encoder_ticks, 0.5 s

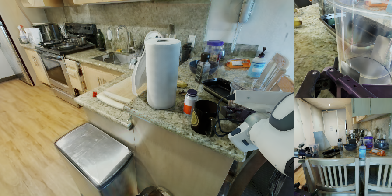R joints 8 -6 28 -159 -84 109 -30, 420 23 43, 61 -74 -28, -76 -64 2, 84. Camera 263 586 383, 69 -50 -53, -60 -80 -2
2143,1980,2370,240,1095,3290,1708,84

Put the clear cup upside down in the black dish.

2144,1995,2372,241,1094,3285,1731,44
